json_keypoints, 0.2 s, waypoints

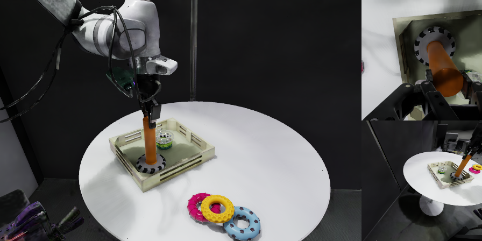R 557 55 185, 0 1 -100, 25 97 0, 39. Camera 183 -475 548, 61 63 -49, 72 -70 -1
{"arm": {"points": [557.1, 54.0, 305.3, 549.2, 25.9, 185.2, 564.3, 83.3, 185.5]}}

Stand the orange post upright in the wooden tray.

{"arm": {"points": [558.2, 53.6, 305.5, 554.3, 41.2, 185.5, 561.1, 67.2, 185.6]}}
